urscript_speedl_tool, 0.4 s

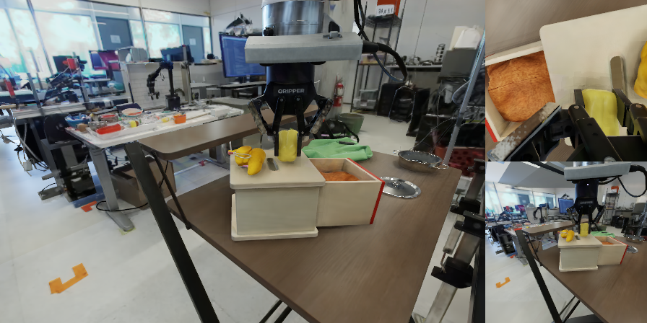R 76 145 401, 1 100 0, -99 1 14, 35. Camera 283, -1 39 92, 100 3 0

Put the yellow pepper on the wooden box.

speedl(in_tool([0.000, 0.000, 0.000, 0.00, 0.00, 0.00]), a=5)
rq_move(93)
